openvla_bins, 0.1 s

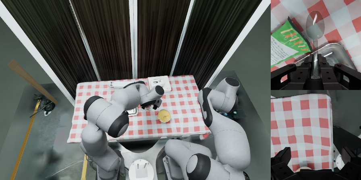R 496 137 1034, 1 55 84, 0 84 -55, 85. L 66 124 1253, -28 38 88, -45 76 -47, 7. Camera 1246, -1 -52 -85

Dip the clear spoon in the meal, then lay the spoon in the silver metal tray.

128 128 128 128 128 128 255 118 126 129 126 130 123 1
